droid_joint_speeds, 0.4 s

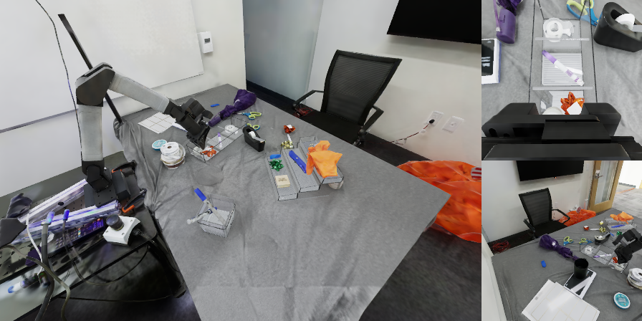R joints -1 116 71 -17 -7 -14, 425 2 42, 46 11 -88, 25 -97 1, 26. Camera 192 -728 610, 39 62 -67, 81 -58 -6

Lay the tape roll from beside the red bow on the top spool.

[0.00, 0.07, 0.01, -0.01, -0.01, -0.01, 0.64]
